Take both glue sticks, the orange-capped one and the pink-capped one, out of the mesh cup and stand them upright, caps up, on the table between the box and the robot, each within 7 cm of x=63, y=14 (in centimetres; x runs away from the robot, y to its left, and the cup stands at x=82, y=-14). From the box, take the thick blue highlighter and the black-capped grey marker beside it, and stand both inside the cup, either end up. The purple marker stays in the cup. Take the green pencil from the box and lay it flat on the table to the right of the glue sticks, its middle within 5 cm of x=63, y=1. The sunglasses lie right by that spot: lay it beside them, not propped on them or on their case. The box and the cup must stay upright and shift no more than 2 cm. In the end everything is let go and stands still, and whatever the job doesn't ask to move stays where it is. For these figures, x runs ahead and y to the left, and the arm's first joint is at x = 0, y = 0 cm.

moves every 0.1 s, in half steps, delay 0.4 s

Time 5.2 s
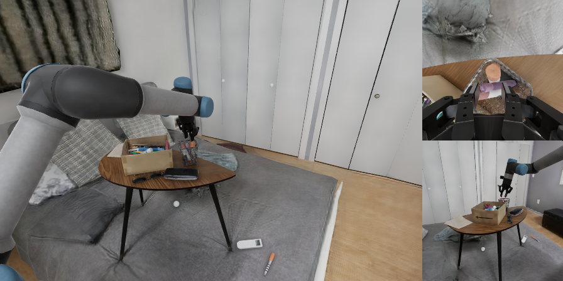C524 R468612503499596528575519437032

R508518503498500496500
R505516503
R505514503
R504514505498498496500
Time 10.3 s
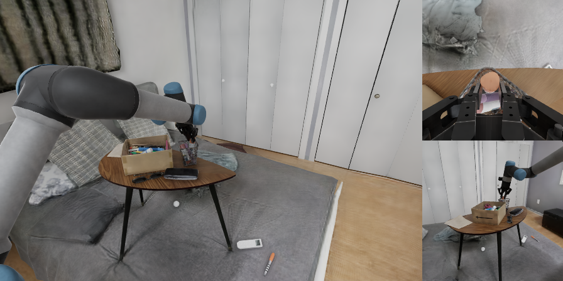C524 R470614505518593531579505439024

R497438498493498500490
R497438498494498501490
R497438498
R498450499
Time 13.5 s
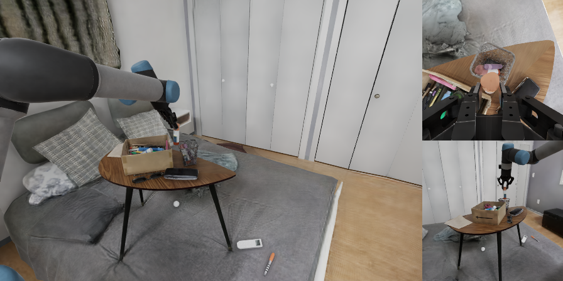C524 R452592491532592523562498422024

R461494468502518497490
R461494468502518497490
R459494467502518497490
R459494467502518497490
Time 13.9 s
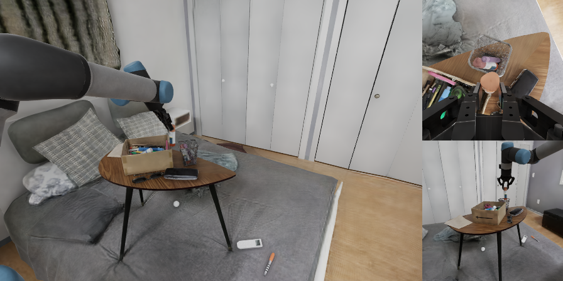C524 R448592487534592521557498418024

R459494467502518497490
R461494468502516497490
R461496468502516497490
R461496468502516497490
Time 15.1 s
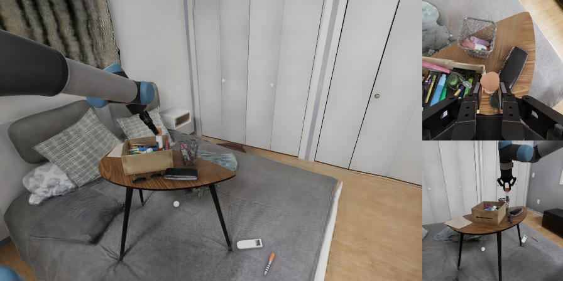C524 R434592477542590515538497408024

R462496467502518497490
R461496466502518497490
R459496467502518497490
R459496467501518498490
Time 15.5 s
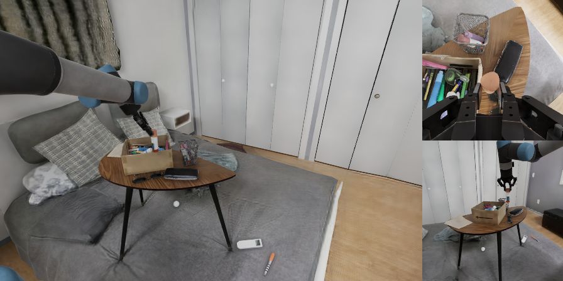C524 R429592473544589512532497405024

R459496467501518498490
R463496470501516498490
R463496470501516496490
R461496468501516496490
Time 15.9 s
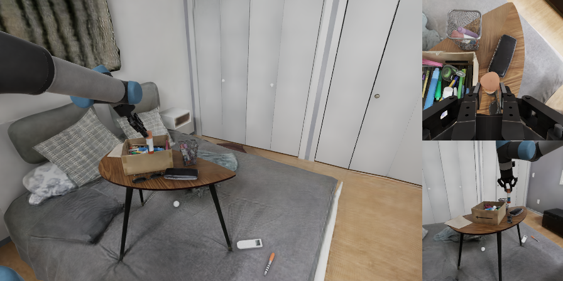C524 R425592470546589509525497403024

R461496468501518496490
R459496467502518497490
R459496467502518497490
R458498469502518497490
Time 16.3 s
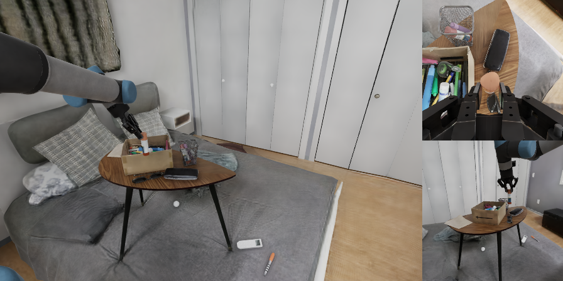C524 R420592466547588506519497402024

R463498472502516497490
R463500477502516497490
R461502478502516497490
R458502481502518497490
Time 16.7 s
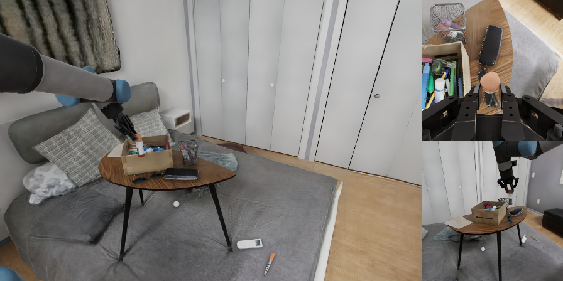C524 R415592463549587503511497401024

R455504481502518497490
R455504484502518497490
R455508488502518497490
R456512494502518497490
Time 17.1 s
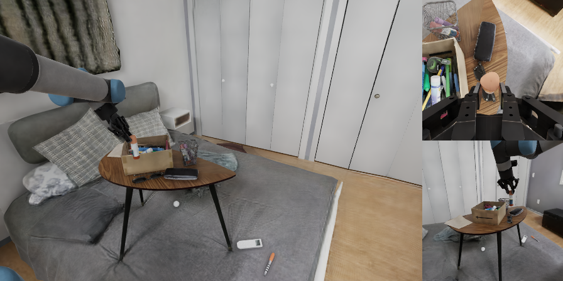C524 R411593460550587500505497400024

R455514498502518497490
R454516503502518497490
R456514504501516498490
R458516508501516498490
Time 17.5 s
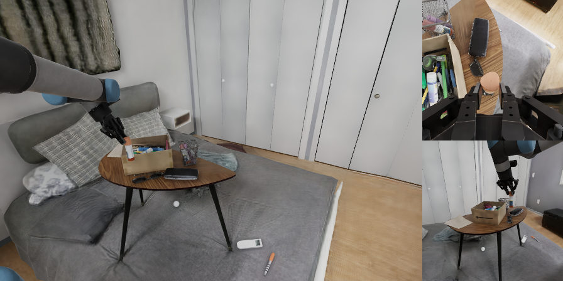C524 R405594458551586497498498400024

R459518513501514498490
R460520516501514498490
R460520519501514498490
R459522521501514498490
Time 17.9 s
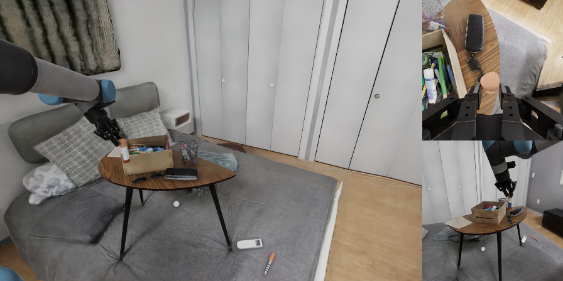C524 R400596458551586494491498400024

R462520520501512498490
R464522521501512498490
R463522523501512498490
R464522524501512498490
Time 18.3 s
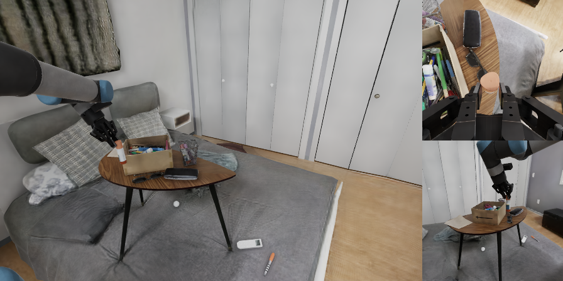C524 R396598459552585491485498401024

R463524526501512498490
R463524526501512498490
R463524526501512498490
R468520522501510498490
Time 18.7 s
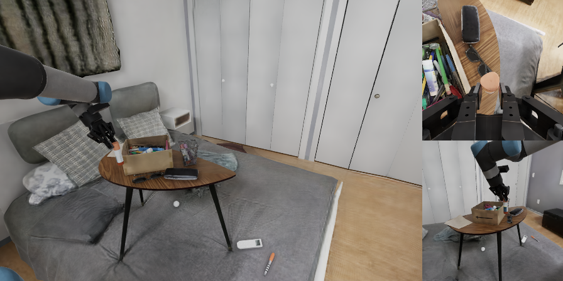C524 R391601462552585488480499402024

R469522520501510498490
R470526518501510498490
R470528518501510498490
R473528518501508498490
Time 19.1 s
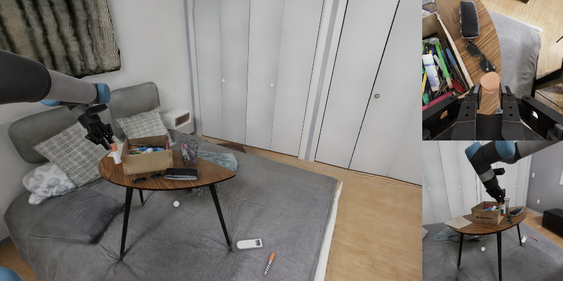C524 R387603465552584486476499403024

R478532514501506498490
R482534512
R487536508
R490536508
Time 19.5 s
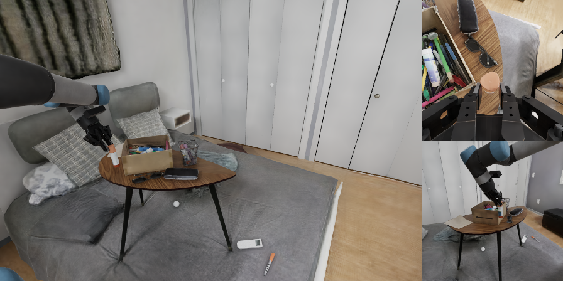C524 R384606467552584484472499404024

R493534507502504501490
R495532504
R496530502
R497528501
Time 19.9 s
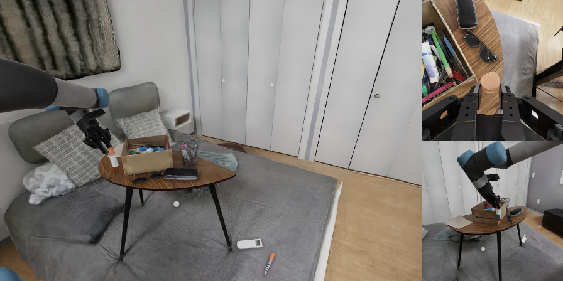C524 R382610468553583483470500405024

R497528501
R498526499
R498524499
R498522499
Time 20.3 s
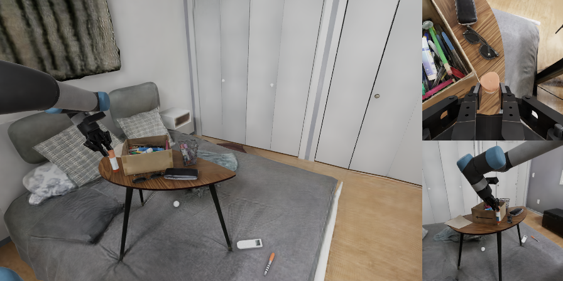C524 R381614469552584483469500405024

R498520499
R498518499
R498516499
R498516499
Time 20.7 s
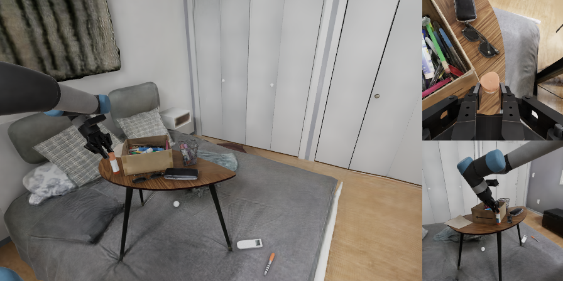C524 R381617469552584483469500405024

R498514499
R498512499
R498512499
R498512499
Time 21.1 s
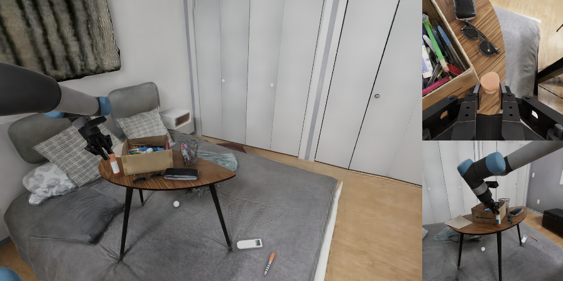C524 R381618469552584483469500405024

R498512499
R498512499
R498512499
R499512497
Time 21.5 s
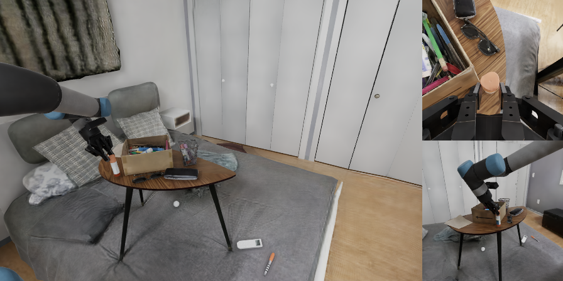C524 R381620469552584483469500405024

R499512497
R499512497
R498510499
R498508499
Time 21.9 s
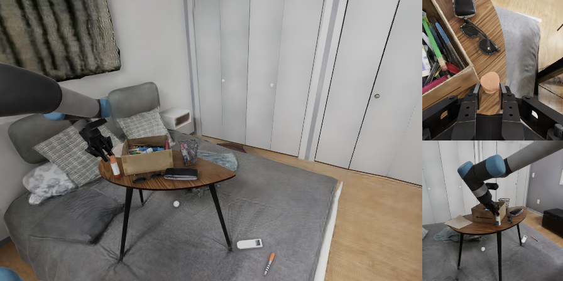C524 R381621469552584483469500405024

R498506499
R498506499
R498504499
R498504499
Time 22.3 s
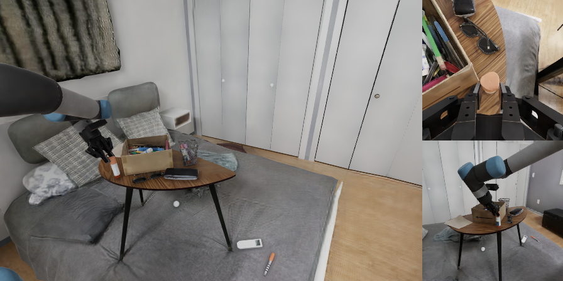C524 R381622469552584483469500405024

hold
hold
hold
hold
hold
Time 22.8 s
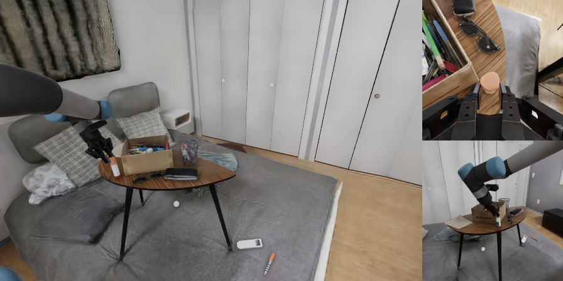C524 R381622469552584483469500405024

R502500501500500500514
R502500501500500500513
R502500501500500500513
R502498501500500500513
R502498501500500500513
hold
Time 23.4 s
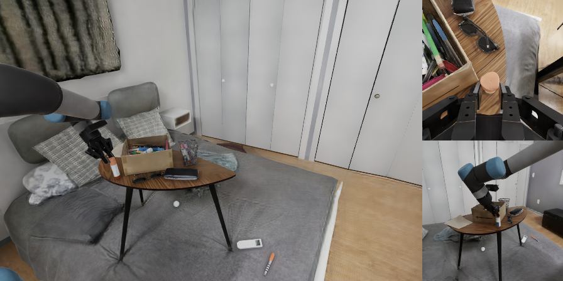C524 R381623469552584483469500405024

hold
hold
hold
hold
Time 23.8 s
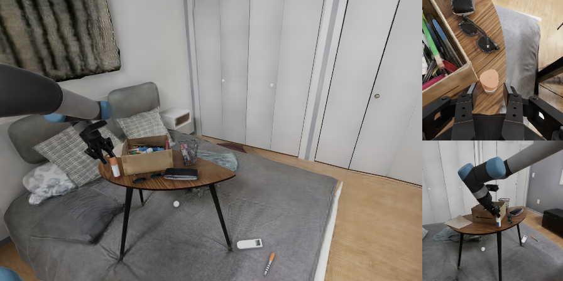C524 R381623469552584483469500405037

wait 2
R497488501
R493478503
R491466503
R489464502
R489458502
R487454501502502504500
R489450502503502507500
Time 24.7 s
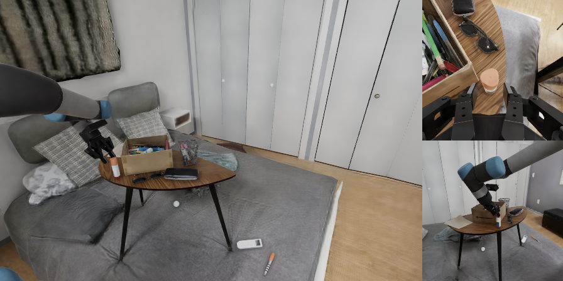C524 R381622469552584483468500405037

R487446501504504508500
R490452500504504508500
R492456502509510518500
R494460501511516530500
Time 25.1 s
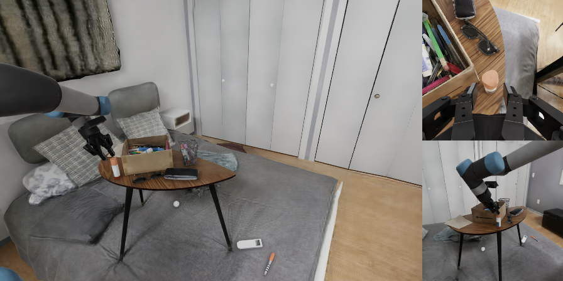C524 R380618469552584482468499405037

R494464501514520539500
R494466501517522543500
R496470499514520539500
R496474499512516535500
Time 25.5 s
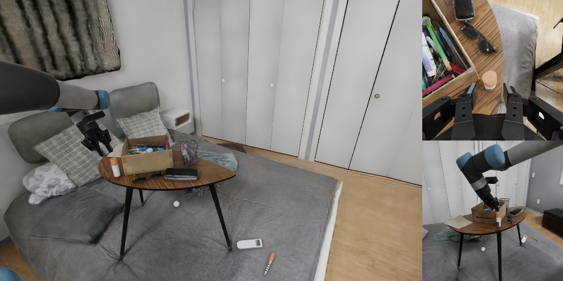C524 R379613470548586483467499406037

R496482499510512524500
R497488498506506516500
R498492499504504508500
R498494499
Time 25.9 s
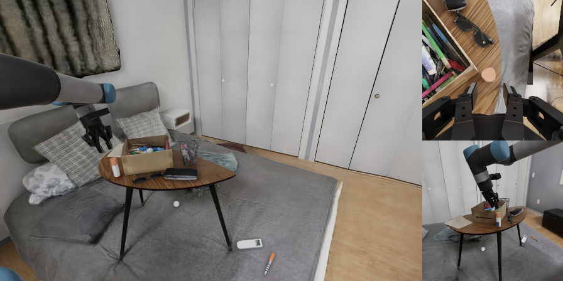C524 R378609470532594484459499409037

R498494499
R498496499
R499496497
hold
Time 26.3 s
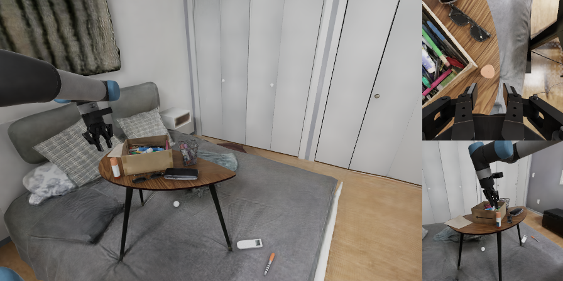C524 R378608470524596486456498410037

R514500512499502504500
R552504545498506513500
R609508592499514526500
R680512638501520542500
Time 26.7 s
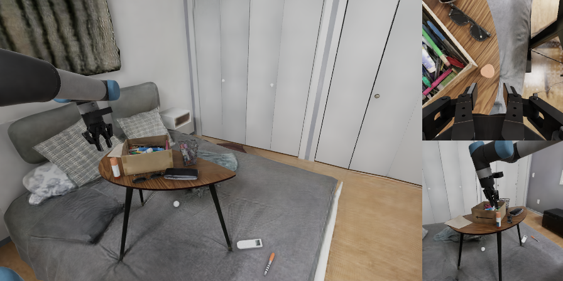C524 R378607470523596486455498410037

R662512621502518536500
R717514639507522546500
R670512602506516533500
R726514612512520542500
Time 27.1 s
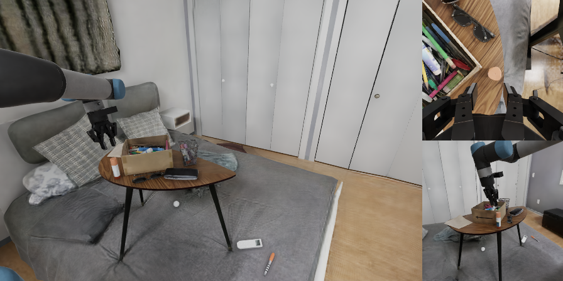C524 R383607474518597486453496412037

R775514611517524546500
R731512588516520537500
R756512579520520538500
R746510559522518535500
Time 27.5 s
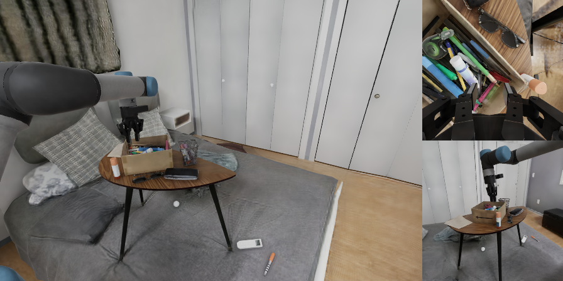C524 R406608490500599487447489416037

R711510543520516528500
R653510528515512520500
R595510514508506513500
R552510506504502508500
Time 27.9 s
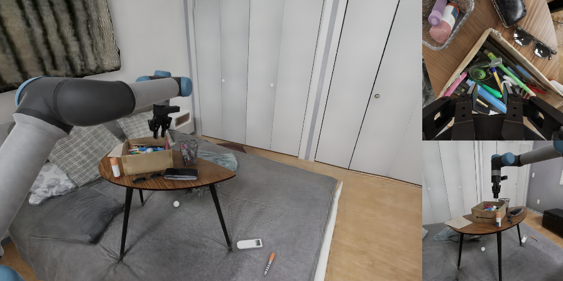C524 R435608502482598495441486420037

R525510503
R512510501
R504510501
R502508501
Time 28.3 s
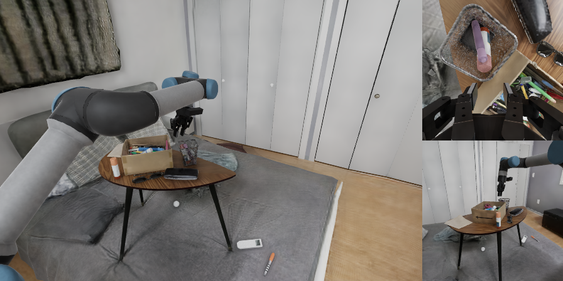C524 R455608506473596504438486423037

R500506500
hold
hold
hold
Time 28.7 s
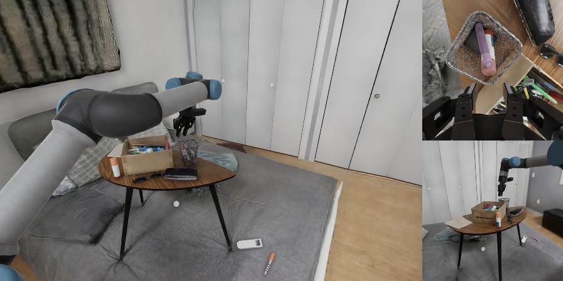C524 R458609506472596504439485422037

hold
hold
R507502493500498500493
R516506487503496499493
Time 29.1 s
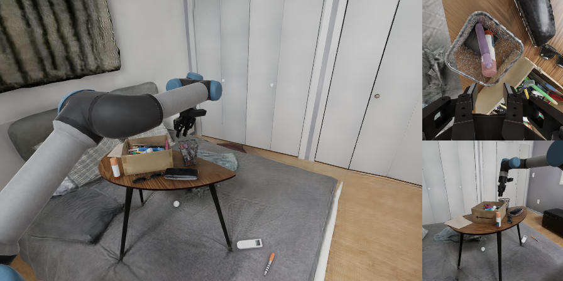C524 R458609506471596504439485422037

R525510478504494501493
R527508478506492502490
R530510474508492503500
R531510475508490503500
R530510477508492503500
R522516481505492503500
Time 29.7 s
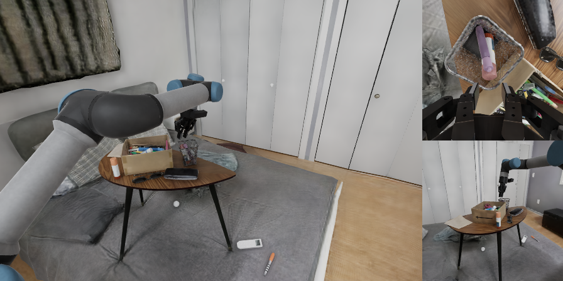C524 R459611505471596504440485421032

R516520487503494502500
R510518492
R505520496500498500500
R500520500499498497500
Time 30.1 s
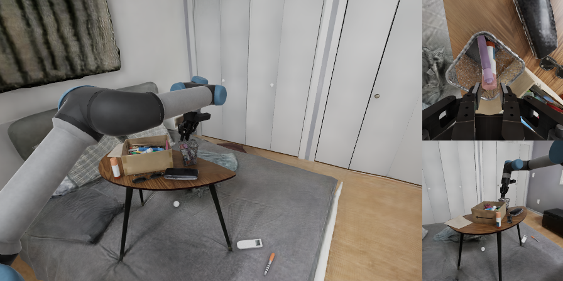C524 R463613502470595505443486419027

R497520501
R497524501
R494524501498498499500
R494524501
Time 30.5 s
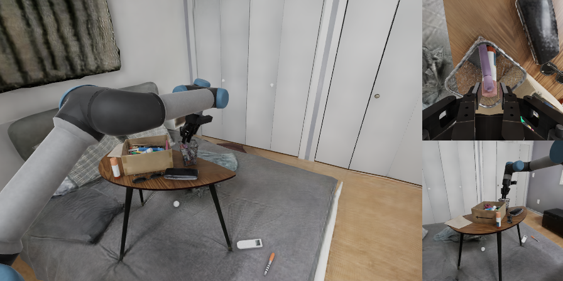C524 R464615501469595505445487418027

R494520501
R494520501498498499500
R494518501
R493518503497496498500
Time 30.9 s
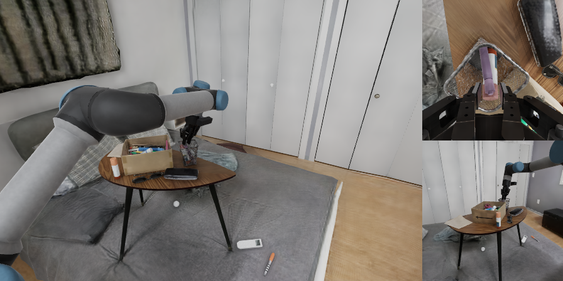C524 R464618501470595505445487417027

R493518503
R494516501
R494514501
R494512501
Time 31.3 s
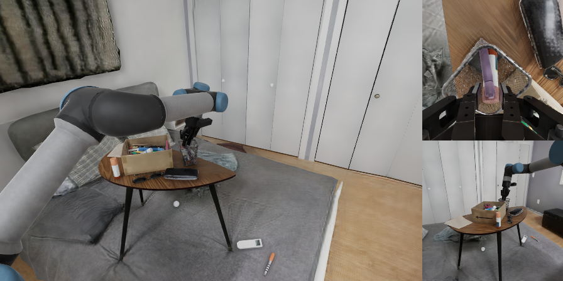C524 R464619501470595504445487417027

R494510501
R493510503
R494512501
R494512501
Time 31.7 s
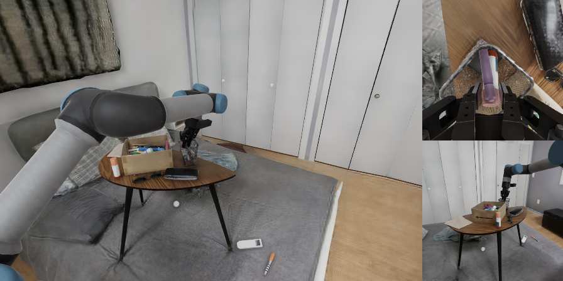C524 R464621501471596503446486417027

R494510501
R494510501
R494510501
R494512501498498499500
